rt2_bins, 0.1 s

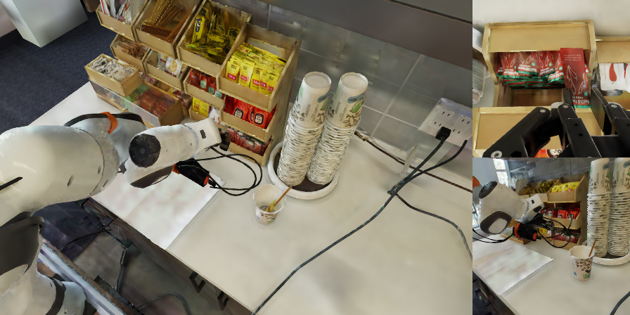R 620 -111 136, 77 2 -64, -2 100 1, 26. Camera 170 -472 836, 47 32 -82, 57 -83 0

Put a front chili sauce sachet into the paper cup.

0 128 128 128 128 128 128 180
